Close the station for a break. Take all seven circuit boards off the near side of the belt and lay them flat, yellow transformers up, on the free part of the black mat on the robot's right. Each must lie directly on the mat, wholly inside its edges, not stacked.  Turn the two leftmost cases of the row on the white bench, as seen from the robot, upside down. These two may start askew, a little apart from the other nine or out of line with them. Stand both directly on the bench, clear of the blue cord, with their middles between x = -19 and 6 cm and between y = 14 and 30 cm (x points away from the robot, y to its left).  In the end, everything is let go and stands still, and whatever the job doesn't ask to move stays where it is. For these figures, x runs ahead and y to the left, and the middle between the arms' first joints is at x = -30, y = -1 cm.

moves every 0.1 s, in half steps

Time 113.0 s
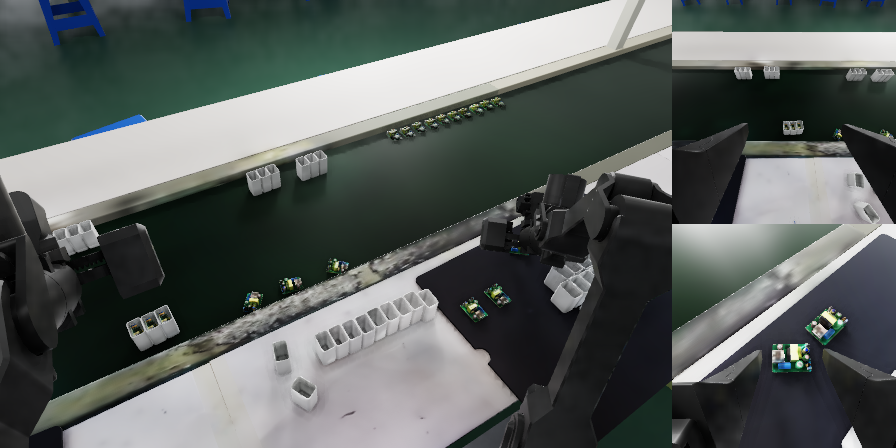C546 R595665397514575564598499480057 L429592317463564567588501547086

R467444494
R472466497
R490490497
hold
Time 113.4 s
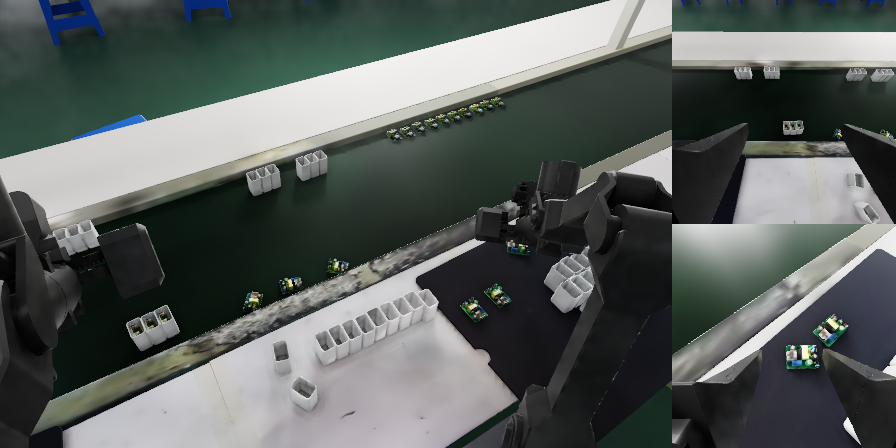C546 R591659396514575565598499480057 L429592317463564567588501547086

hold
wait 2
R491502504499498502500
R462504516495492504500
R423508530490488506500
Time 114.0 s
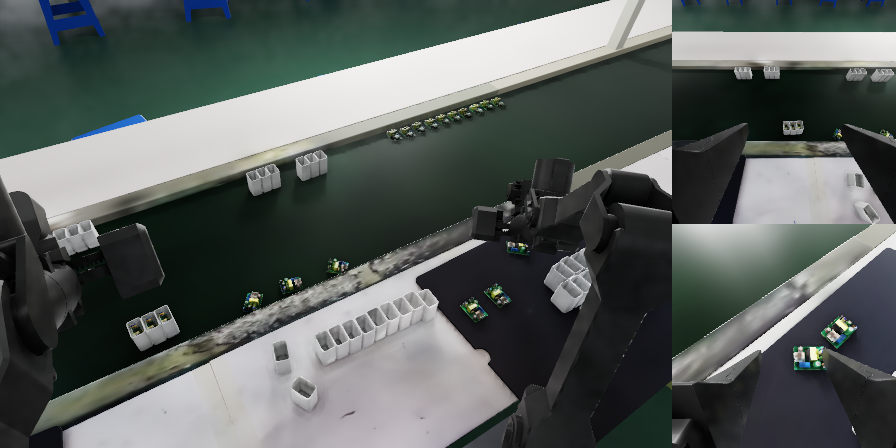C546 R586660398511577563599500483057 L429592317463564567588501547086

R383512538485484508500
R349514538482478509500
R318516528477476508500
R295516511474474507500
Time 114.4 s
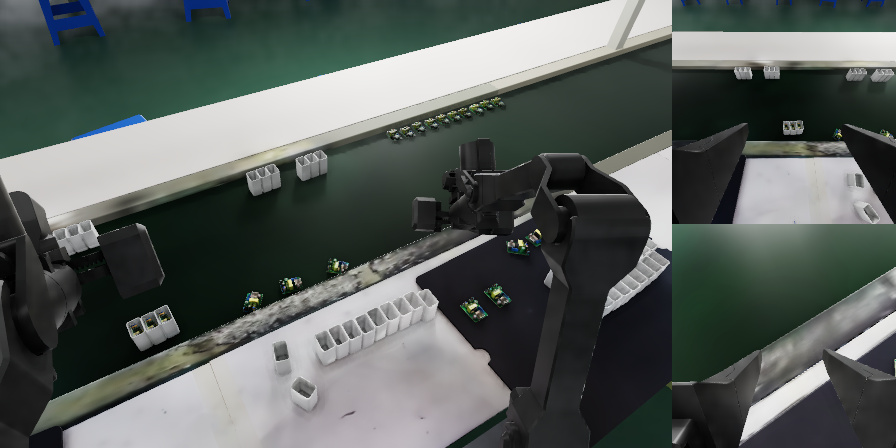C546 R554662405498585553600504498057 L429592317463564567588501547086

R281516490471472503500
R281516465471472498500
R284514442473472495500
R299510423477474492500
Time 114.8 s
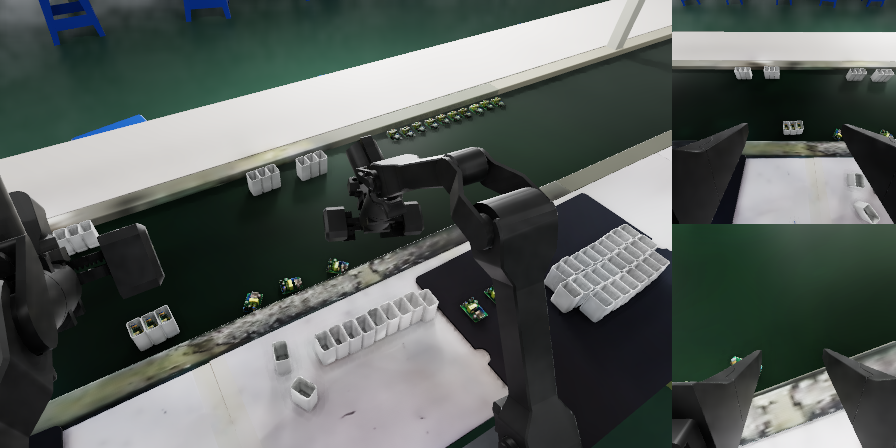C546 R511665397491593535598503517057 L429592317463564567588501547086

R321508410481474490500
R350506407483478489500
R383506413488482489500
R417502431491488491500
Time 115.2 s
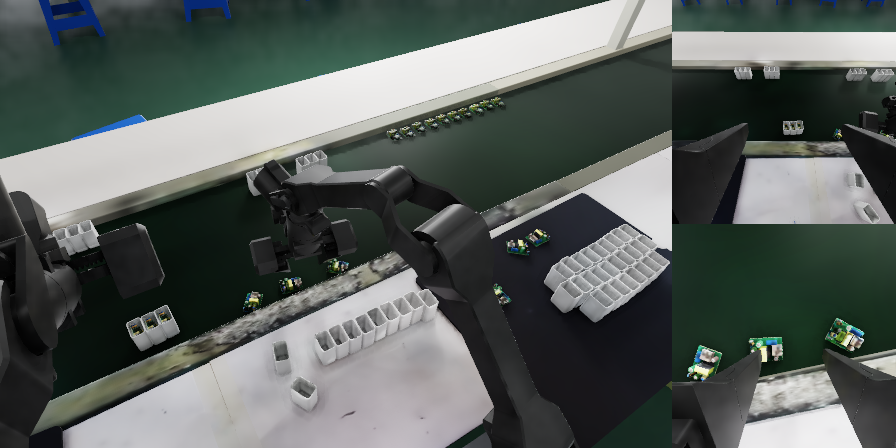C546 R482667379494597524595498532057 L429592317463564567588501547086

R452502459496492495500
R483502484
hold
hold
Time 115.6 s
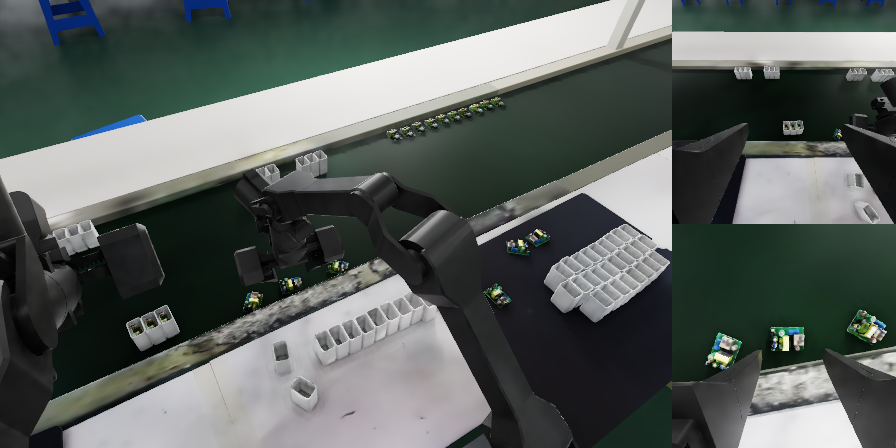C546 R479667376495597522594497534057 L429592317463564567588501547086

hold
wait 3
R497512501
R495524502
R494530503
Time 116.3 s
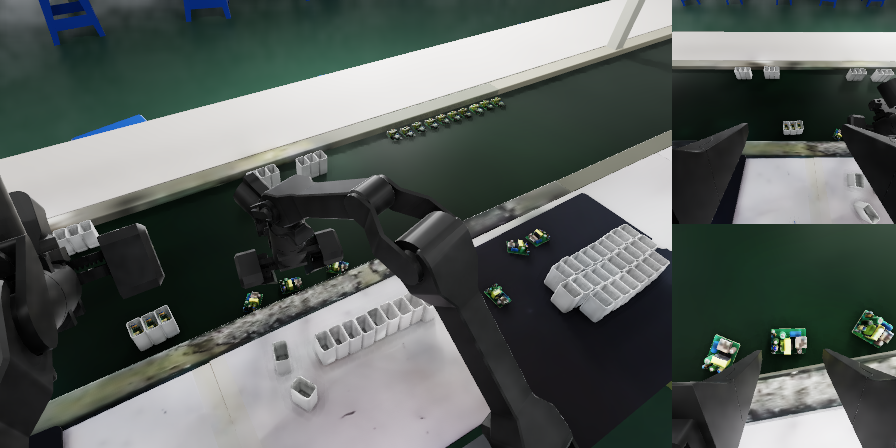C546 R478670376495597522594497534057 L429592317463564567588501547086

R494524503
R493524505
R496526507
R497520505
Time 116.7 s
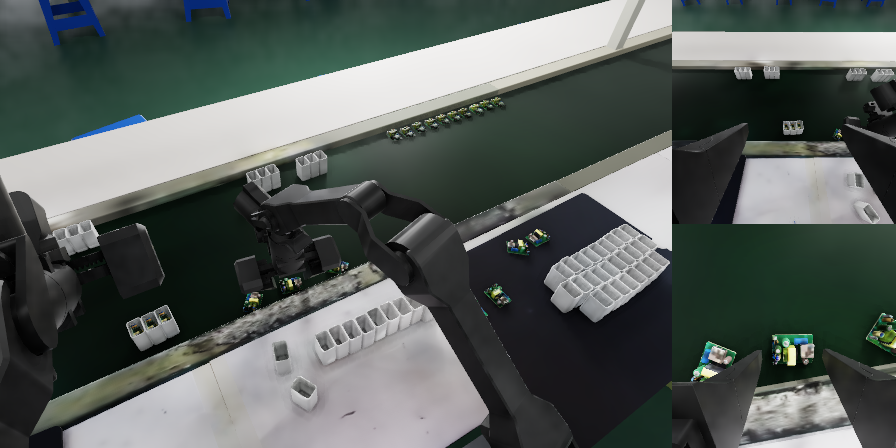C546 R477674377495597522594497534057 L429592317463564567588501547086

R498512504
R500510504
R500506504500502500477
R499500502500502500477
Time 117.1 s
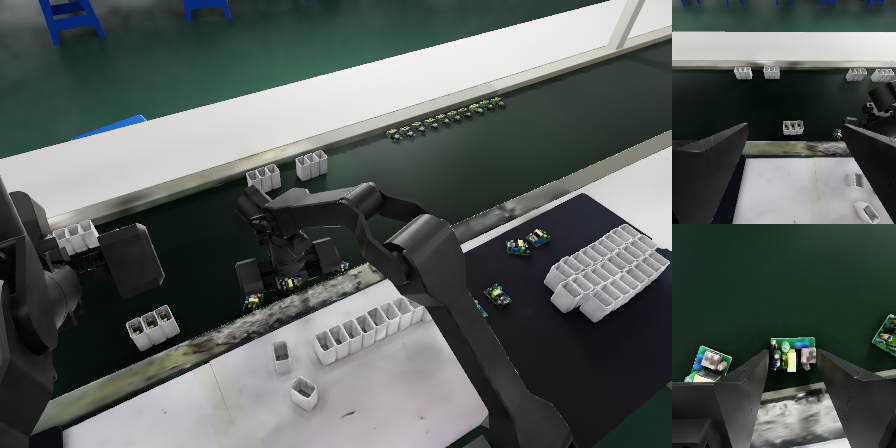C546 R477677377495597522594497534044 L429592317463564567588501547086

R497498501500500500490
hold
R500500500500500500495
R500500500500500500495
R500478500500500500505
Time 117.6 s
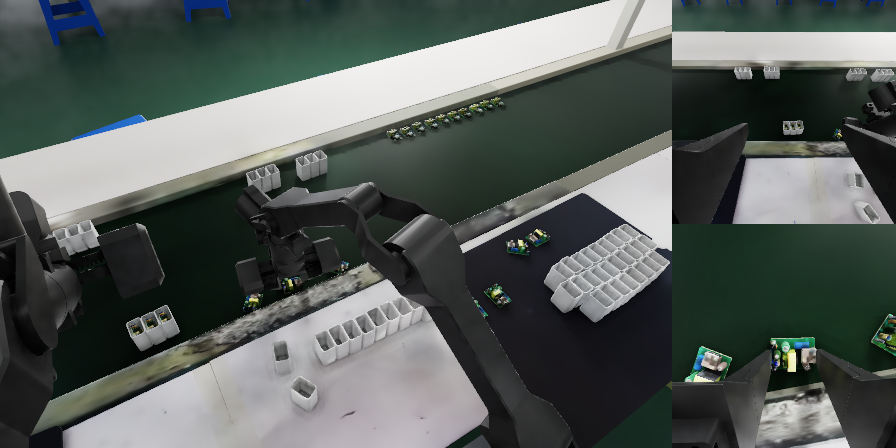C546 R477676377495597522594497533039 L429592317463564567588501547086

R499454502
R516432504
R536422505
R528450503
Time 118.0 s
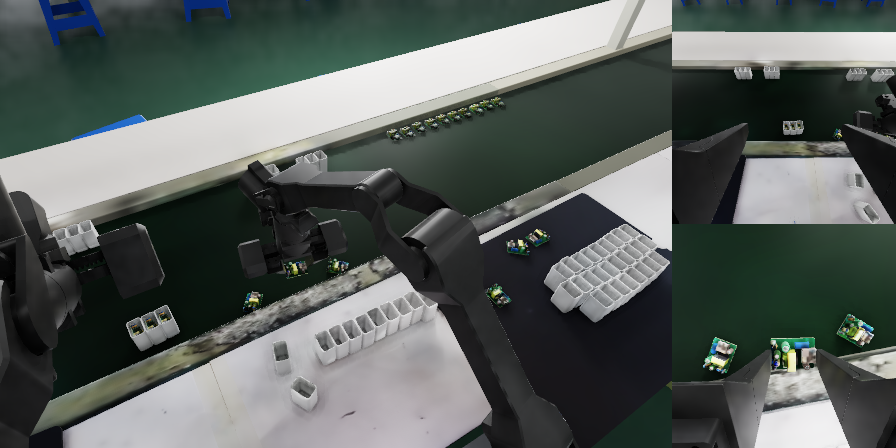C546 R481664378495597522594497533039 L429592317463564567588501547086

R508484502
R496502498
hold
hold
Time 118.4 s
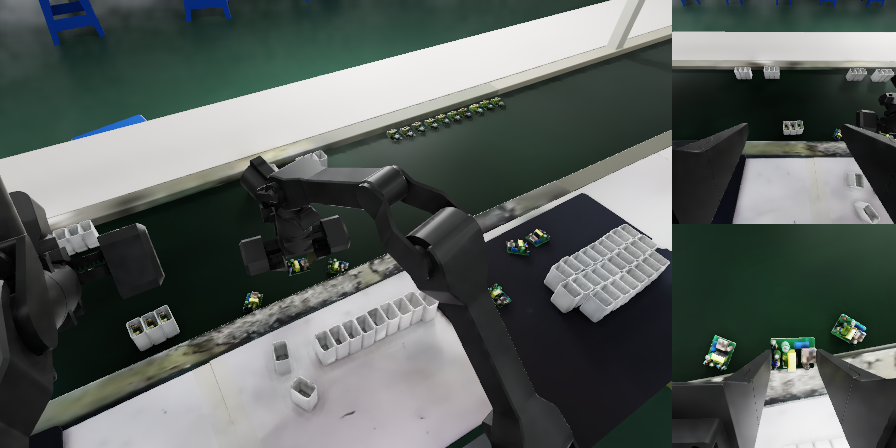C546 R481663378495597522594497533039 L429592317463564567588501547086

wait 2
R511500508500506500500
R549502528500520500500
R600502555500540500500
R651502573500558500500
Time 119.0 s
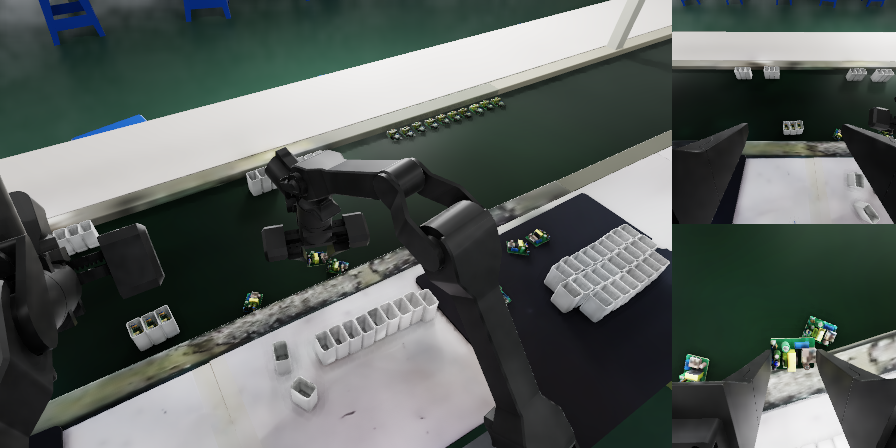C546 R495663385499597522599497515039 L429592317463564567588501547086

R689504575500572500500
R718506563500582500500
R733506542498588499500
R738506517498590499500
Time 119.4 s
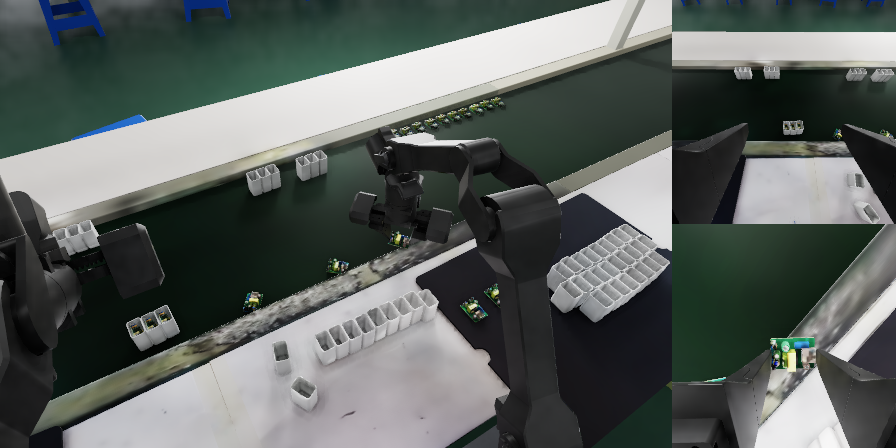C546 R539664396512597519591496459039 L429592317463564567588501547086

R726504493500586500500
R700506472501578498500
R665504465503566499500
R623504464501550498500
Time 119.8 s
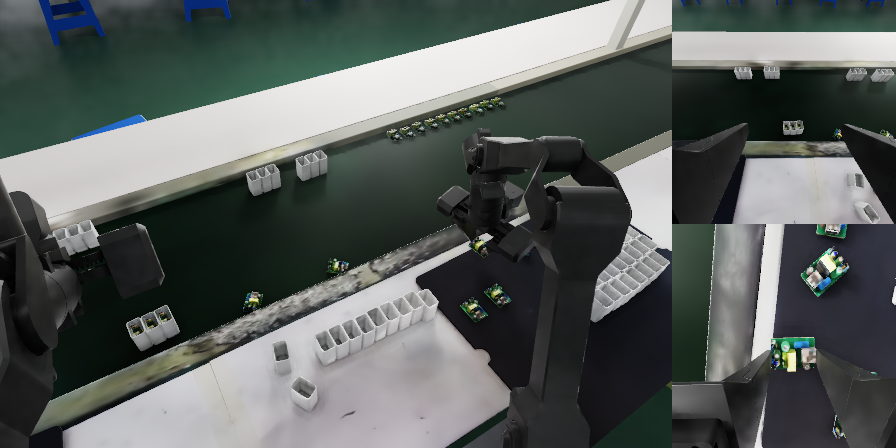C546 R576664391521597511559496419039 L429592317463564567588501547086

R572502475500530500500
R528500490500512500500
R504500497
hold
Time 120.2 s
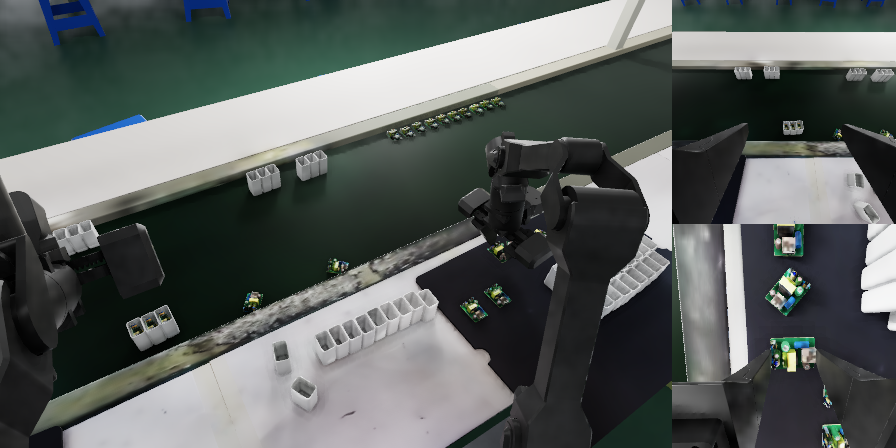C546 R582664389523597509551496414039 L429592317463564567588501547086

hold
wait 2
R500512500
R500524500
R500528500
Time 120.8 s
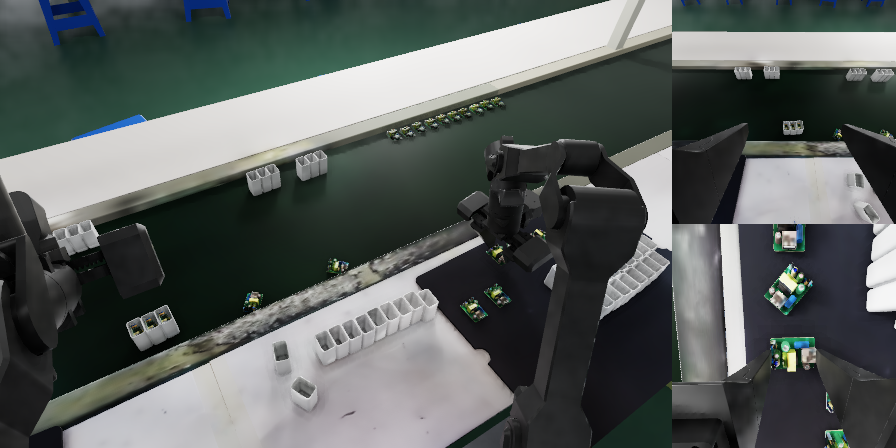C546 R582667389523597509551496414039 L429592317463564567588501547086

R500520500
R500514500
R500508500
R500506500
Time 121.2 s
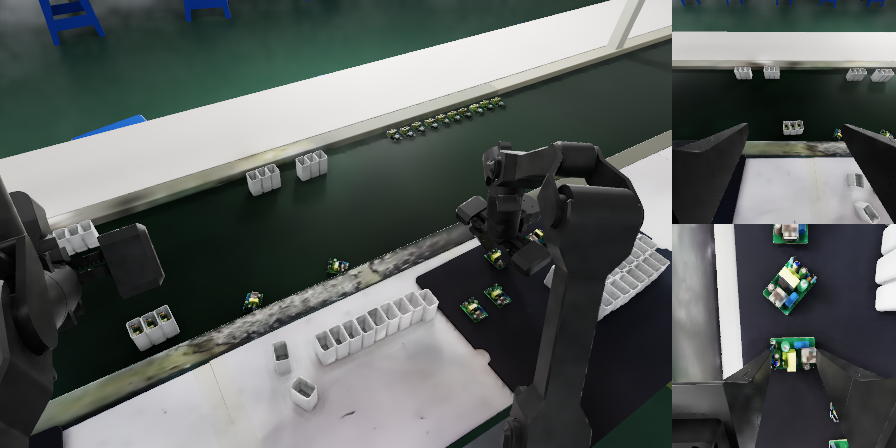C546 R582669389523597509551496414039 L429592317463564567588501547086

R500502500500500500519
R501500498500500500519
R500480500500500500511
R500464500
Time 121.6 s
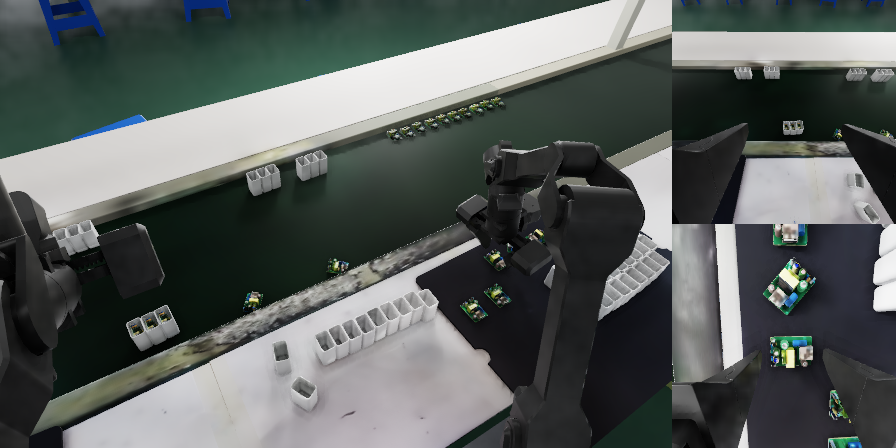C546 R582668389523597509551496414058 L429592317463564567588501547086

R483450498500500500487
R465446493500500500487
R473466495
R492488498
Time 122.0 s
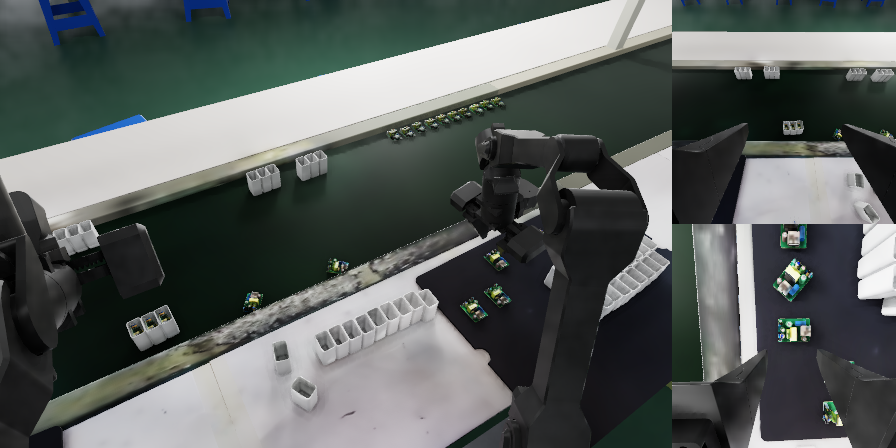C546 R578659388522597509551496414046 L429592317463564567588501547086

hold
hold
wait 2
R491500504500496500500
R464500517500490500500
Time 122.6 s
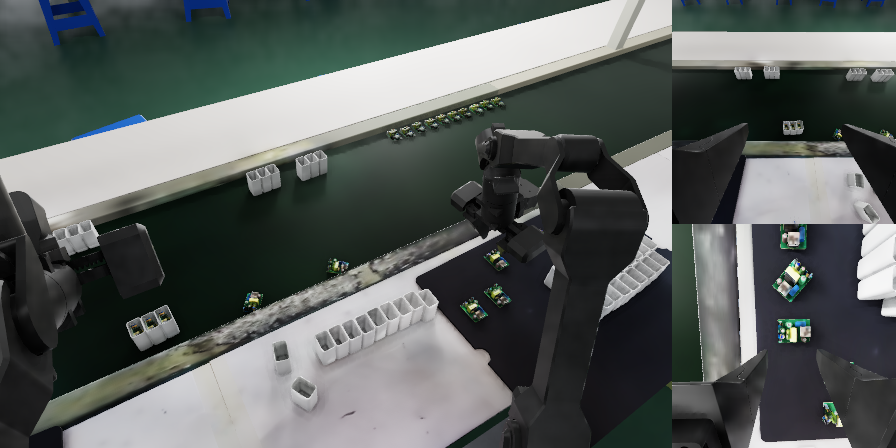C546 R577659389522597509552496415045 L429592317463564567588501547086

R424500532500480500500
R381500541500472500500
R347502541500464500500
R316504531500460500500
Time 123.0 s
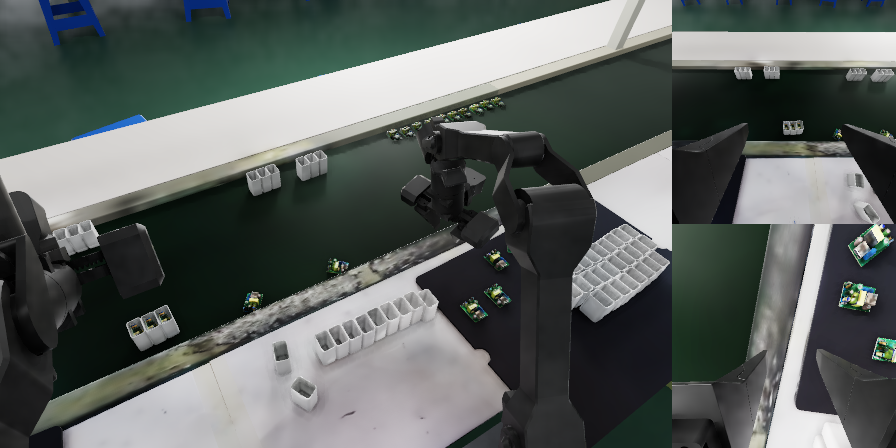C546 R551660396520597514569496428045 L429592317463564567588501547086

R290506516500454500500
R276510492500452500500
R268512468500450500500
R271512440500452500500
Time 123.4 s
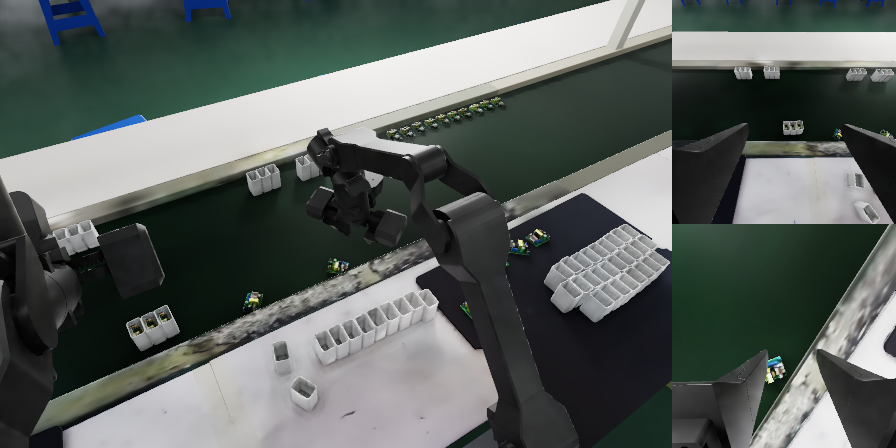C546 R506662394514597520590496456045 L429592317463564567588501547086

R284514417500452500500
R306514404500456500500
R336514400500462500500
R369512406500468500500
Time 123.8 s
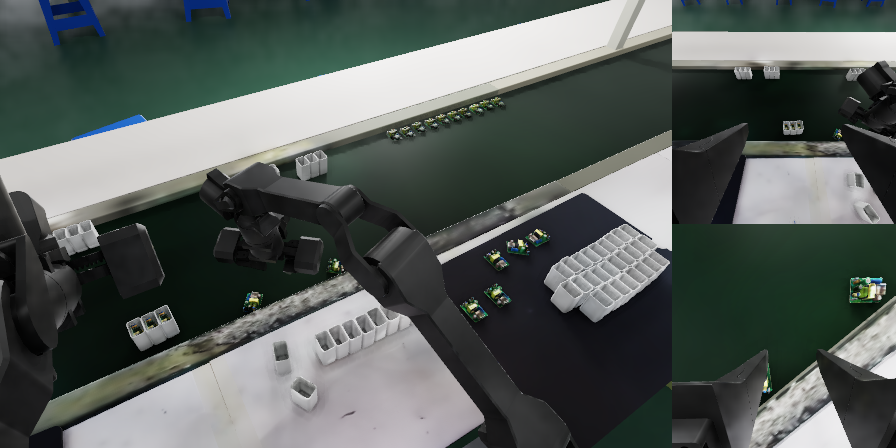C546 R469665375508597523599496484045 L429592317463564567588501547086

R409508425500476500500
R447504454500486500500
R482502483
R496502498
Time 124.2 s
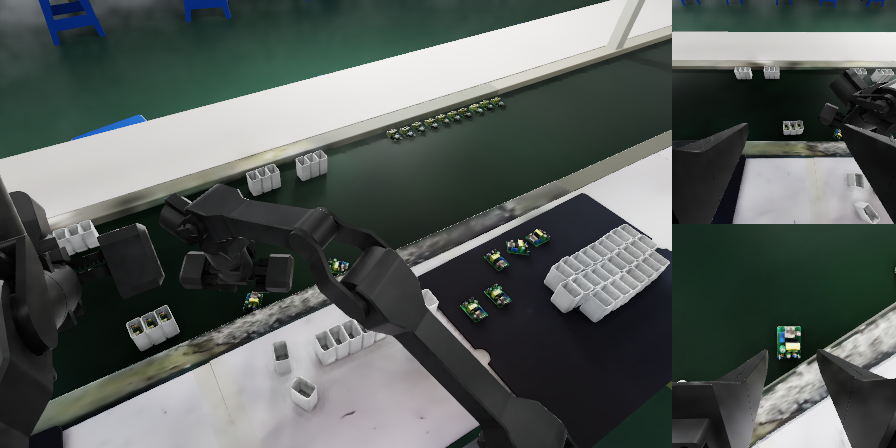C546 R460666367506597524600496493045 L429592317463564567588501547086

hold
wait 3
R499510502
R499522506
R500532504500502500500
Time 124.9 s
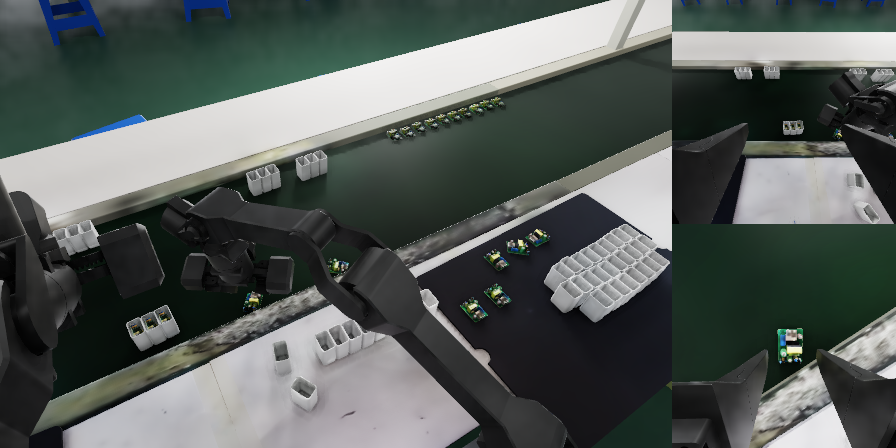C546 R459669367506597524600496492045 L429592317463564567588501547086

R500528504
R500524504
R500526504
R502520505
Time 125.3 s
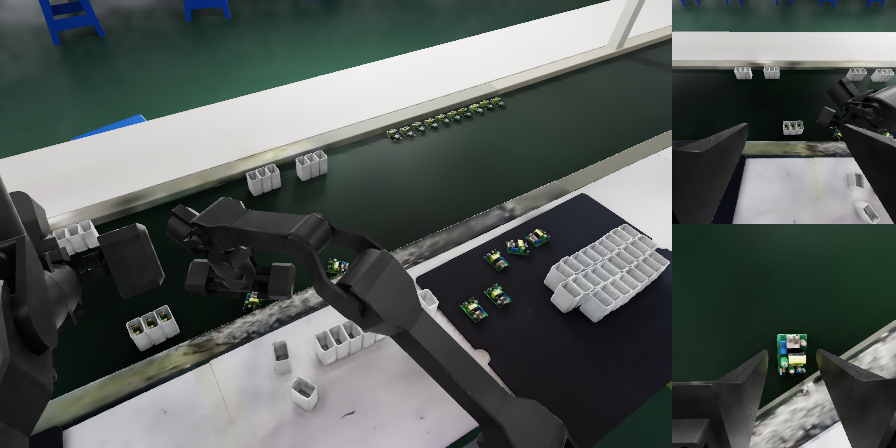C546 R460674368506597524600496491045 L429592317463564567588501547086

R501514503
R501510503
R501506503500500500473
R502504501500500500473
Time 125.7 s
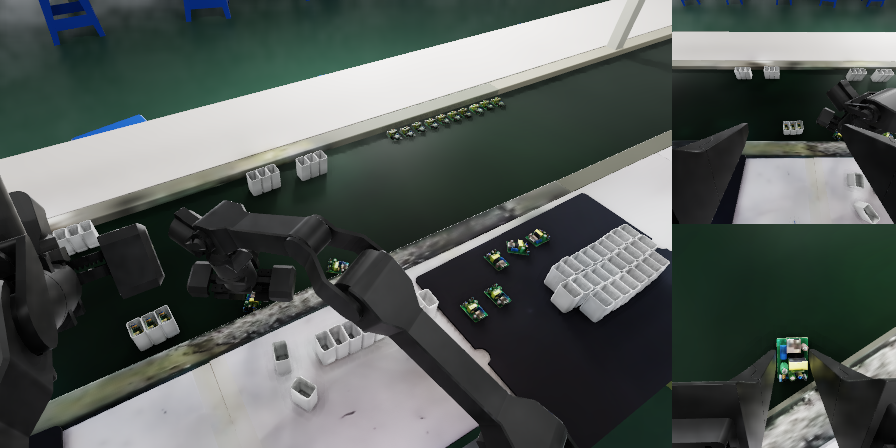C546 R460676369506597524600496491027 L429592317463564567588501547086

R500500500500500500487
hold
hold
hold
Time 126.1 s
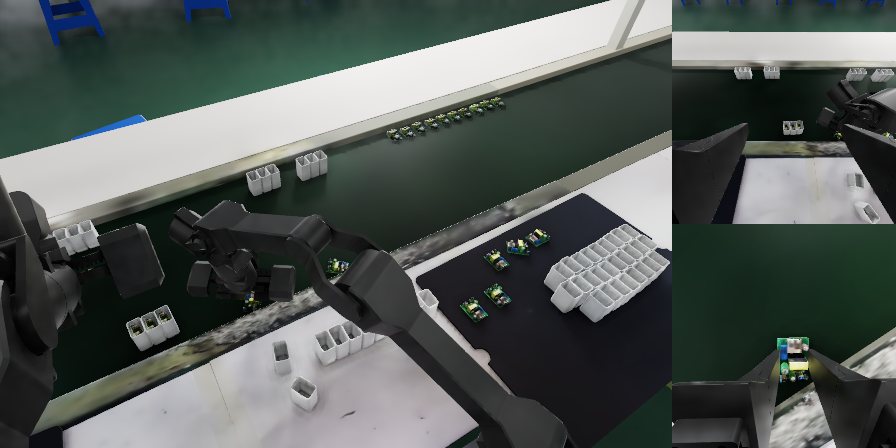C546 R460676369506597524600496491023 L429592317463564567588501547086

R500478500500500500506
R500456500
R517434502
R537422504
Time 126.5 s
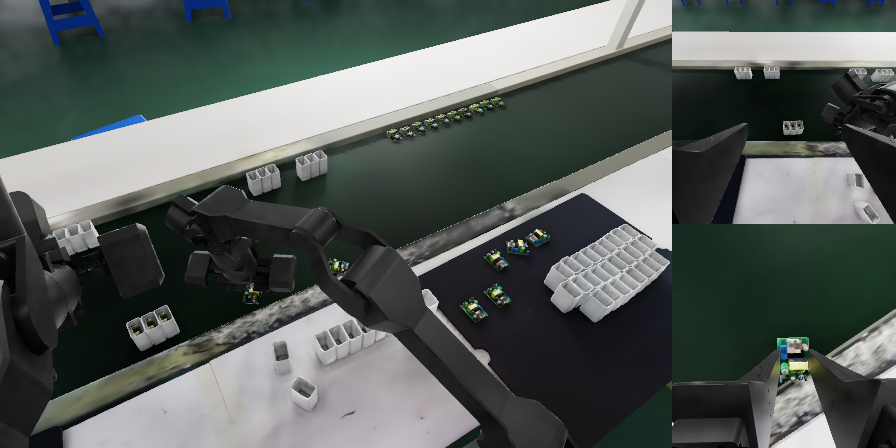C546 R462666369506597524600496491023 L429592317463564567588501547086

R527452505
R510484503
hold
hold
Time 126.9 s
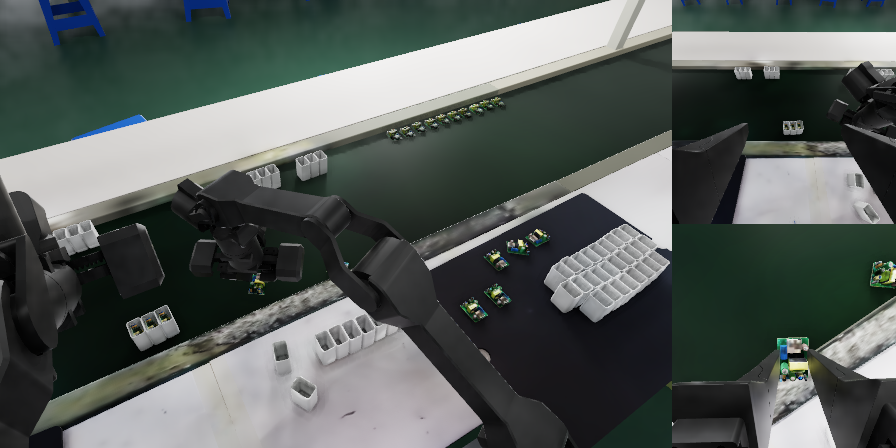C546 R464662369506597524600496491023 L429592317463564567588501547086

hold
hold
R510500507500504500500
R537500529500510500500
R577500555500520500500
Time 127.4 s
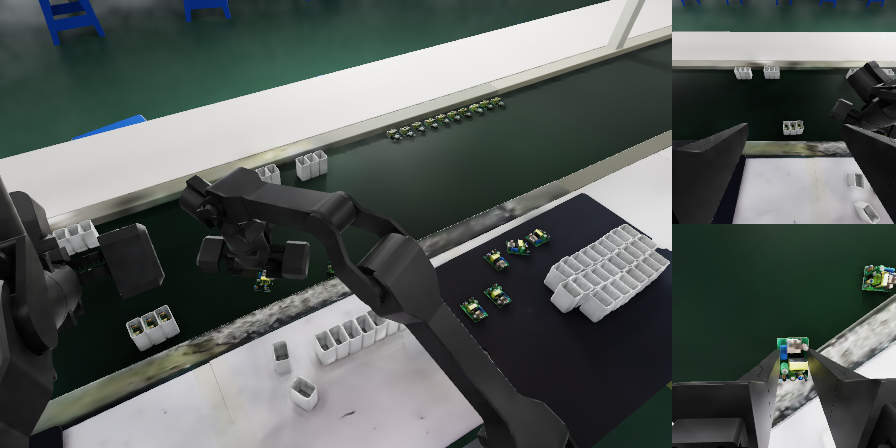C546 R469662373507597523599496487023 L429592317463564567588501547086

R619498579500532500500
R656500585500540500500
R684502579500546500500
R706502564500550500500
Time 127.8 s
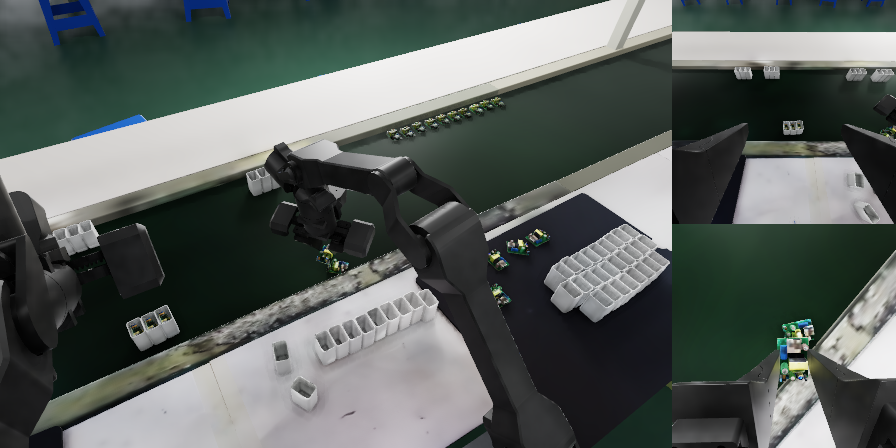C546 R496662387512597521593496463023 L429592317463564567588501547086

R720504542500552500500
R723506519500552500500
R712510492500552500500
R692510470500548500500
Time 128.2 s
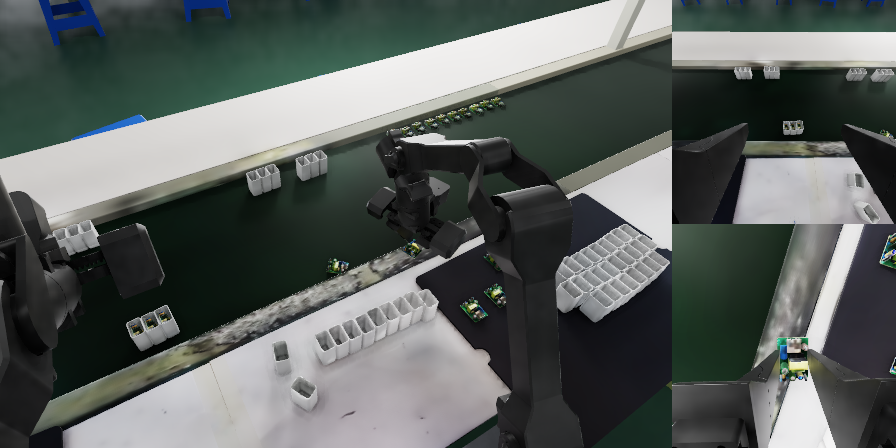C546 R540663392519597515574496432023 L429592317463564567588501547086

R665508458500542500500
R633508455500536500500
R594508459500526500500
R553504472500516500500
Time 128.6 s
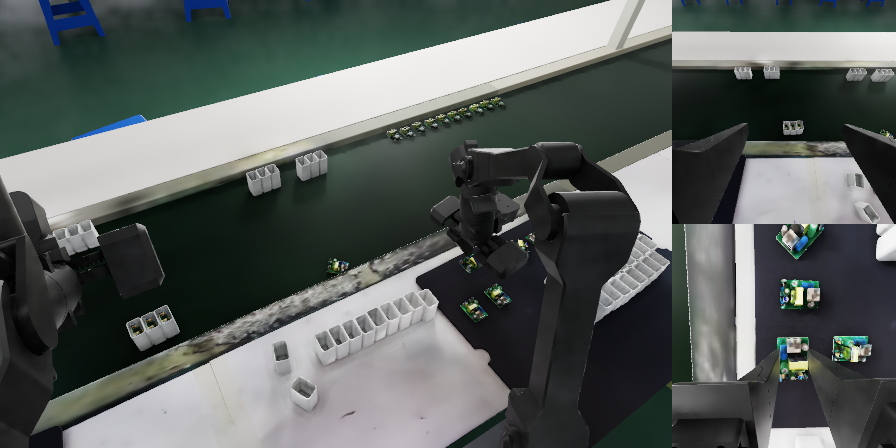C546 R569664383523597510553496415023 L429592317463564567588501547086

R521502486500506500500
R504498497
hold
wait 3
R500512500
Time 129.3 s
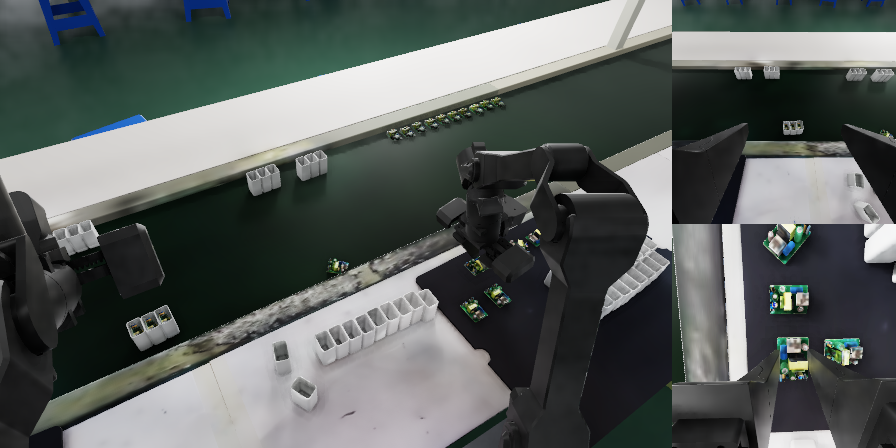C546 R571664382523597509552496414023 L429592317463564567588501547086

R500524500
R500528500
R500520500
R500514500
